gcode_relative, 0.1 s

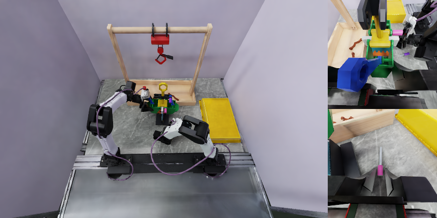R 248 -99 19, 84 -44 -32, -46 -89 -1, 32. L 343 75 168, -5 -94 -34, -100 6 -1, 70. Camera -184 0 968, 53 -1 -85, -1 -100 0

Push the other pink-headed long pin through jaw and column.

T1 G91 G1 X-0.9 Y-2.7 Z1.1 A-0.5 B0.0 C0.0 S0.0
T2 G91 G1 X0.0 Y0.0 Z0.0 A0.0 B0.0 C0.0 S28.3
